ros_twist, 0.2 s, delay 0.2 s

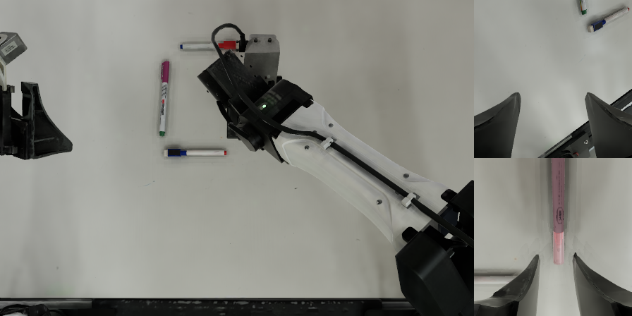R 350 -20 36, 44 2 -90, 0 -100 -2, 33. L 299 290 130, 27 -53 -80, -28 -84 46, 67. Camera 151 5 752, 19 0 -98, 0 -100 0

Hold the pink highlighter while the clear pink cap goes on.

right_twist: {linear: {x: -0.046, y: -0.135, z: 0.049}, angular: {x: -0.07, y: 0.10, z: -0.21}}
right_gripper: {position: 0.068}
left_twist: {linear: {x: 0.000, y: 0.000, z: 0.000}, angular: {x: 0.00, y: 0.00, z: 0.00}}
left_gripper: {position: 0.068}
